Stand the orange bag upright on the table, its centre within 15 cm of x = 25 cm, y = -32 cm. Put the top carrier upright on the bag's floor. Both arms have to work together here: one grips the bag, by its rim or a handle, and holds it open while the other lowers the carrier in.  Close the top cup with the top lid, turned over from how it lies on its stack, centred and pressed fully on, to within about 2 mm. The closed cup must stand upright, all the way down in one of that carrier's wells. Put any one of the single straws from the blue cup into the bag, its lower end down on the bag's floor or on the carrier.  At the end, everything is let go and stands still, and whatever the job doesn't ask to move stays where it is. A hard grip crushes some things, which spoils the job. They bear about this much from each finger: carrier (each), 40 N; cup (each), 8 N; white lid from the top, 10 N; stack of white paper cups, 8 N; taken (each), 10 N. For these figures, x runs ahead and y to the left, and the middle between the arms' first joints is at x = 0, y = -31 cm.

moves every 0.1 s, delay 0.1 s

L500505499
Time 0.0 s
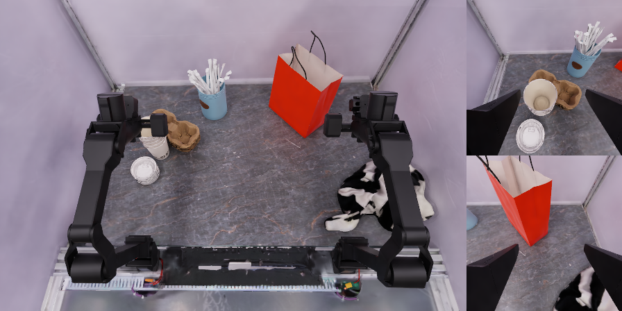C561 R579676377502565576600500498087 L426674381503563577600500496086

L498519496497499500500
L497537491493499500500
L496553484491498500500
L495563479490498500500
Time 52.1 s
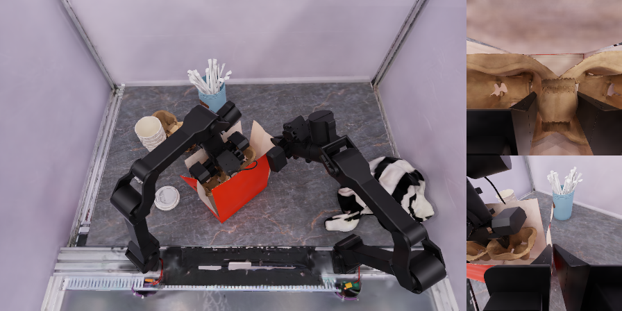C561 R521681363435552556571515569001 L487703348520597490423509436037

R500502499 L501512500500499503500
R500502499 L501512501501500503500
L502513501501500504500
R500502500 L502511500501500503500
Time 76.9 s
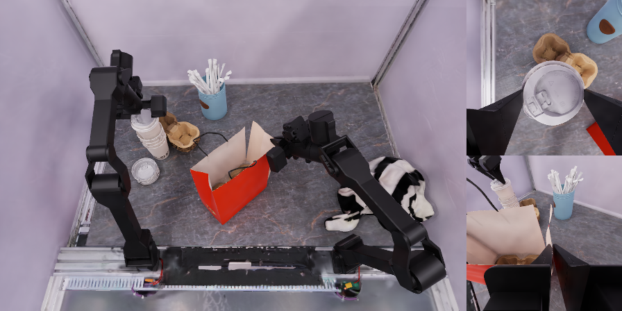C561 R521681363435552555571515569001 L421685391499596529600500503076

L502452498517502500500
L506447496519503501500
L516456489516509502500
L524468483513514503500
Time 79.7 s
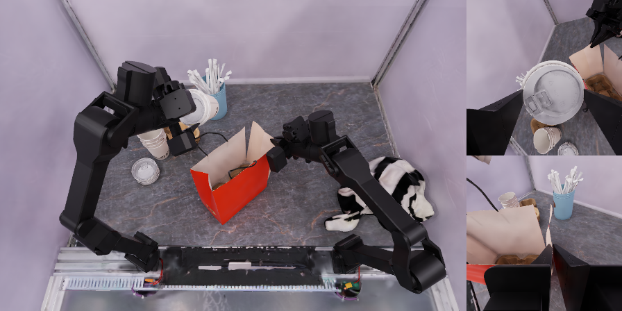C561 R521681363435552555571515569001 L471637359547562563534554422076

L510501492505512508500
L509501494504510507500
L508500494505509506500
L510501492505511507500
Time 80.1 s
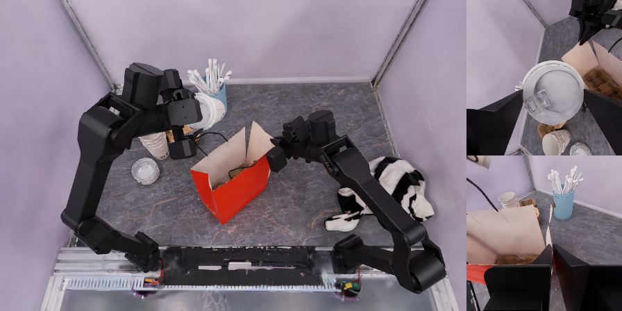C561 R521681363435552555571515569001 L474638356550563559517560422076

L508501493505510506500
L508500493505510506500
L510502492505512507500
L508500493505510505500
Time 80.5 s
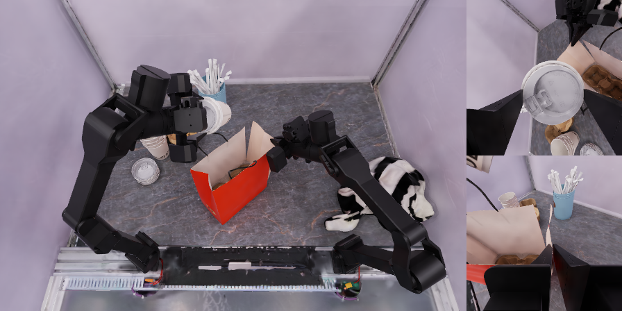C561 R521681363435552555571515569001 L478638354553564555500565424076

L507500493505510505500
L508501492505510506500
L508500492505510506500
L507501493505509505500
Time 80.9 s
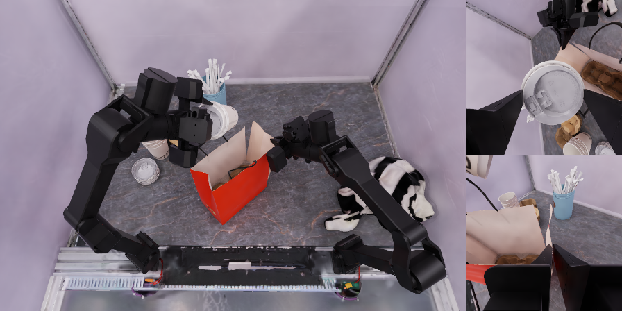C561 R521681363435552555571515569001 L482639351556565551483569430076

L506500494505509504500
L506501494504509504500
L505499494504508503500
L505500494504507503500
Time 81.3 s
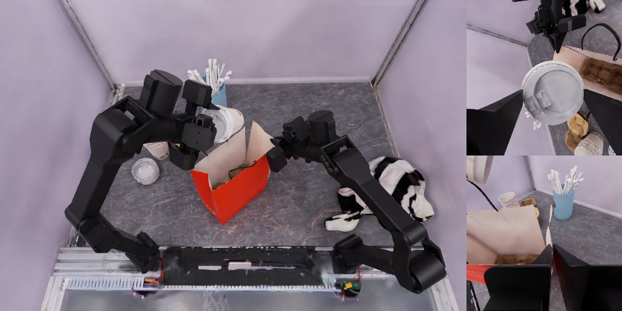C561 R521681363435552555571515569001 L484640348558566548471572437076

L504501495503506503500
L504500496503505503500
L503499496503505502500
L503500496503505502500
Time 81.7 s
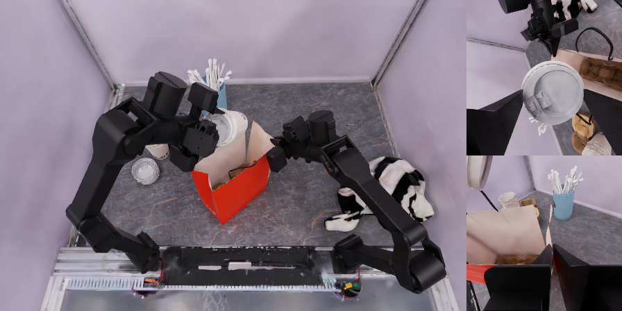C561 R521681363435552555571515569001 L486641346560567545463573442076

L502499496503505502500
L502499497502503501500
L502499497502503501500
L503500496502504502500
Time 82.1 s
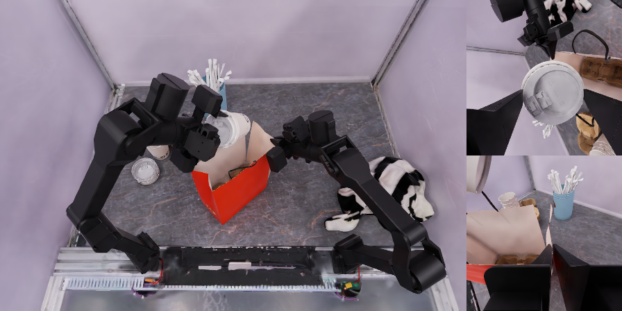C561 R521681363435552555571515569001 L487641345560567543457573447076

L503499496503505502500
L502499497503504502500
L502500497503504502500
L502499497503504502500
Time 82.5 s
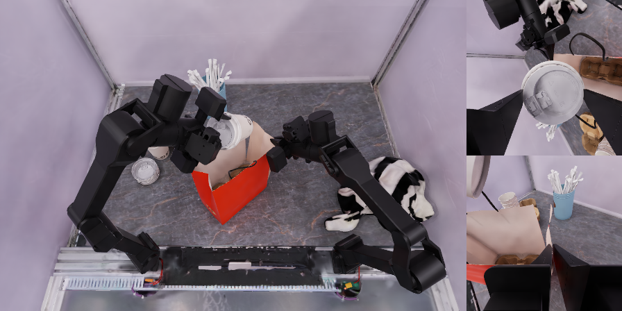C561 R521681363435552555571515569001 L488641344561567542452573451076

L503500496502505502500
L502499497502503501500
hold
hold
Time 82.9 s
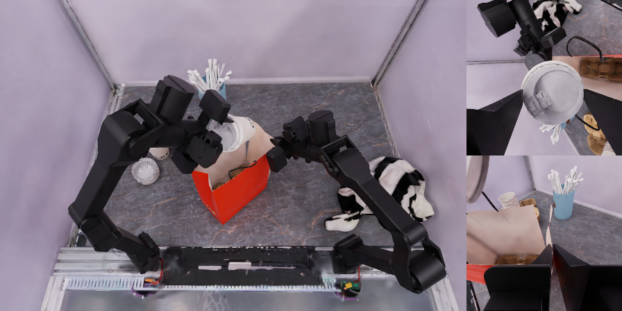C561 R521681363435552555571515569001 L490642343562568540448573456076

L499498499
L499498499
L499498500
hold
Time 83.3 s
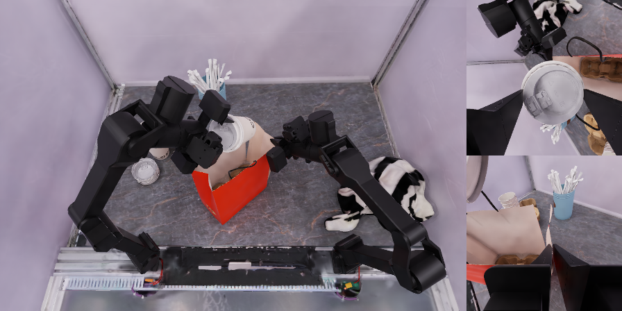C561 R521681363435552555571515569001 L490641343562568541448574457076

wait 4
L500506499499501501500
L499513500497501503500
L499511500497500503500
L500510500498500502500
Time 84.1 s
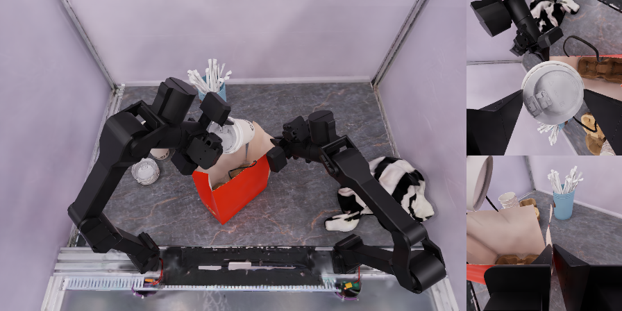C561 R521681363435552555571515569001 L489644343560570539447572455076

L500514500497501503500
L500512500498501503500
L500510500498501502500
L500513500497501503500
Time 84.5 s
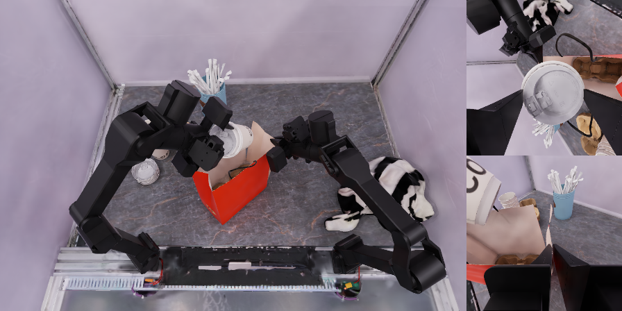C561 R521681363435552555571515569001 L489649343558573536444568453076

L500511500497501502500
L502511501497501502500
L503512503496501502500
L502510502497501502500
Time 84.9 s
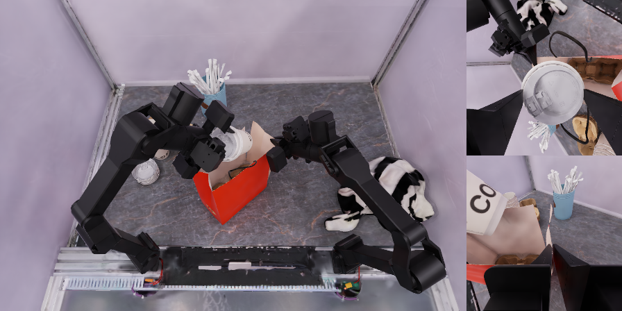C561 R521681363435552555571515569001 L489652343557576533442565451076

L503510503496502502500
L505512504495502502500
L504510504496502501500
L504510504496502502500
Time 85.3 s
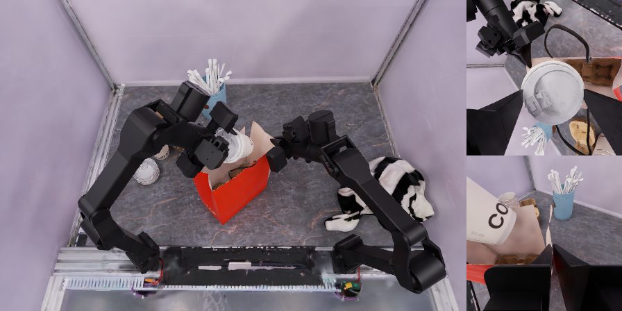C561 R521681363435552555571515569001 L490657344555579527439560448076

L505512504495502502500
L504510503496502502500
L504509503496502501500
L504511504495502502500
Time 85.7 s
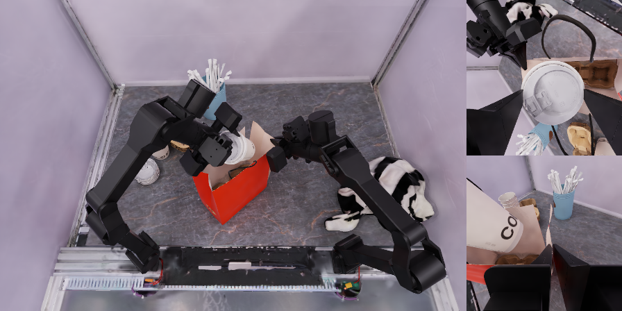C561 R521681363435552555571515569001 L492661345554582521437555446076

L504510504496501502500
L504510503496502502500
L504511503495502502500
L504509503496501502500
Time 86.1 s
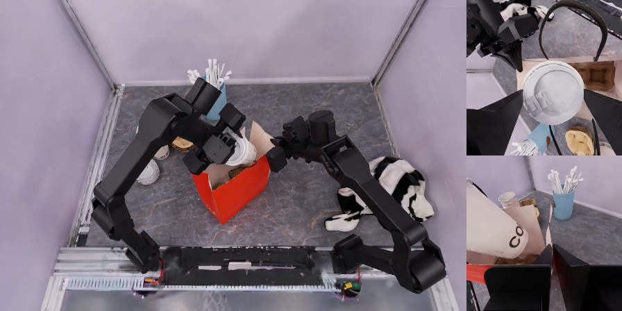C561 R521681363435552555571515569001 L493665347552584515434550444076

L504509504496501502500
L504511504495501502500
L503510503496501502500
L503510504496501502500
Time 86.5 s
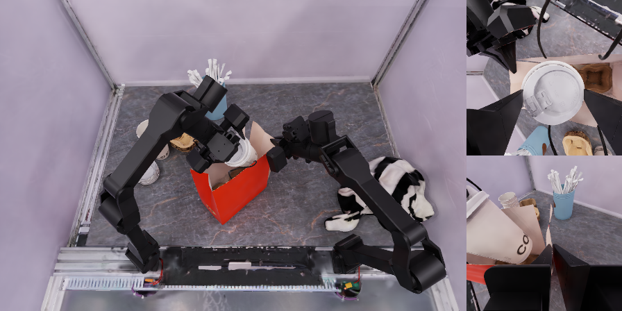C561 R521681363435552555571515569001 L495670348549587509432545442076

L505511504495502502500
L504509503496501502500
L503510502497501502500
L504512503496501503500
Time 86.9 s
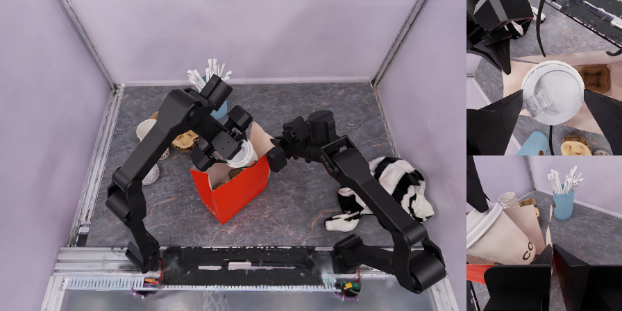C561 R521681363435552555571515569001 L496673349547588503430540440076

L503511503497501503500
L503510502498500502500
L503512500498500502500
L503511500
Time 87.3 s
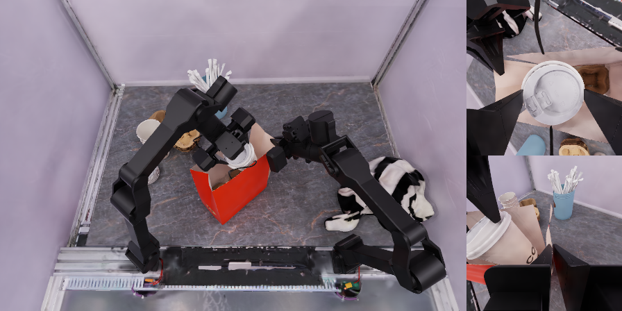C561 R521681363435552555571515569001 L497678350544590499428535439076

L502511501498500502500
L502512501497500502500
L503510501
L502511501498500502500
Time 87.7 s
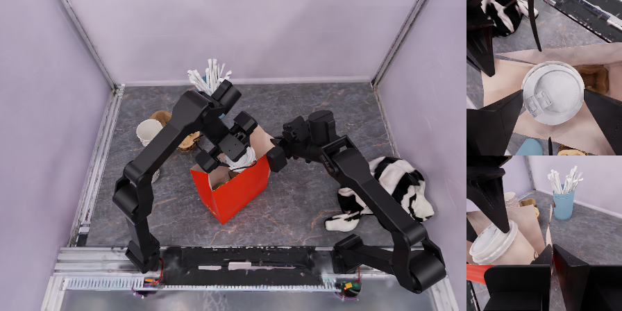C561 R521681363435552555571515569001 L498682350541591497427531439076

L502513501498500502500
L501511501
L500512502498500501500
L499513502498501501500
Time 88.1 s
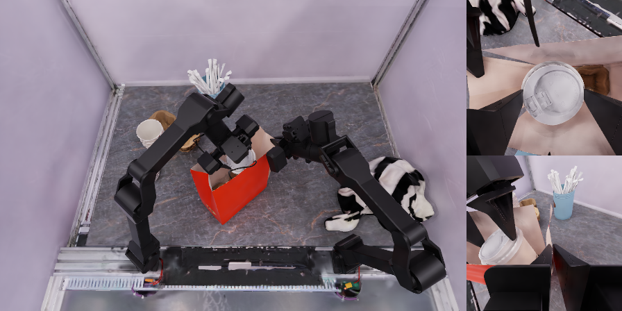C561 R521681363435552555571515569001 L498687351540592495427528438076

L499510501
L498510501498501501500
L496513503
L497511502498500501500
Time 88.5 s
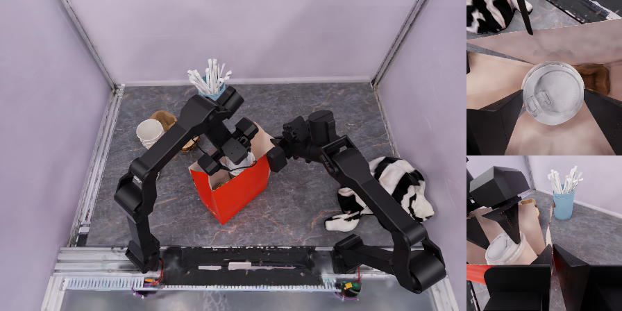C561 R521681363435552555571515569001 L497691351538592492426525438076

L498511502
L498512502498500500500
L498511501
L499511501
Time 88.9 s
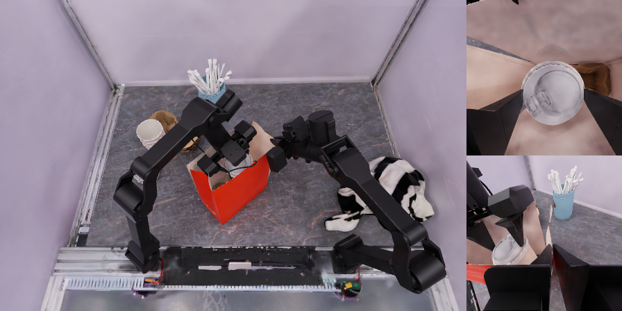C561 R521681363435552555571515569001 L497695352538592490426524437076

L500513501
L500511501499501501500
L501510501
L501512501
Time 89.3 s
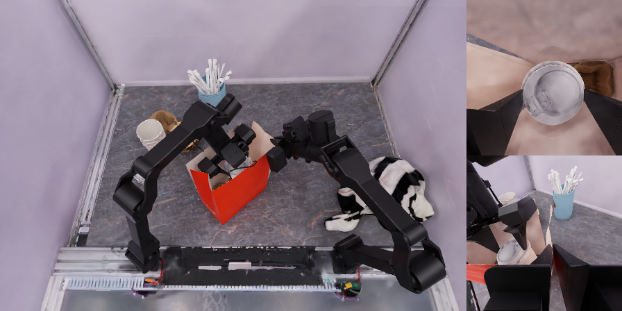C561 R521681363435552555571515569001 L496700352537592489426522437076

L501510500
L503509499501500502500
L504509499502499503500
L503508499
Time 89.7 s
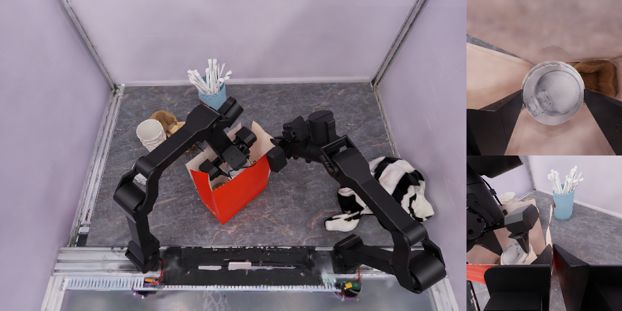C561 R521681363435552555571515569001 L497704352536593489425522437076

L504507500501499503500
L505507499501499503500
L505507499502500503500
L504506499501499503500
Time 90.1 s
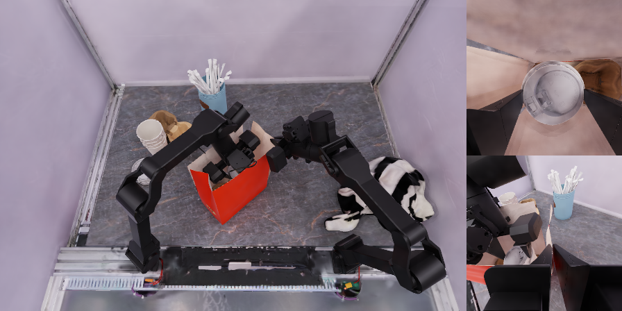C561 R521681363435552555571515569001 L499707352532594492425520437076

L503506499501499503500
L504506499
L503504500501500501500
L501504500
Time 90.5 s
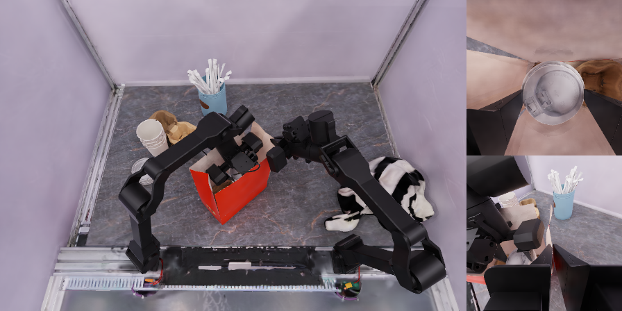C561 R521681363435552555571515569001 L500709351529595494425519437076

L500504500
L501505499
L501505500
L500505500
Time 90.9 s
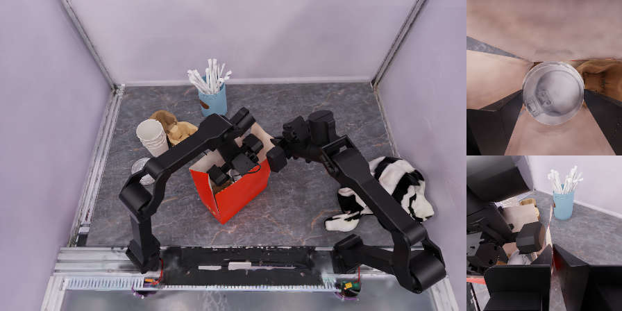C561 R521681363435552555571515569001 L500711351529596494425518437076

L500504500
L499503499499500501500
L497503498499500502500
L498502498
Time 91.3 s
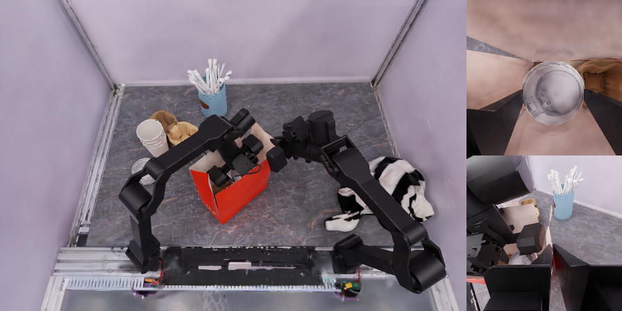C561 R521681363435552555571515569001 L500712351529596494425519437076

L498503498498500502500
L497503497497500503500
L498503499497500504500
L501503501497500504500
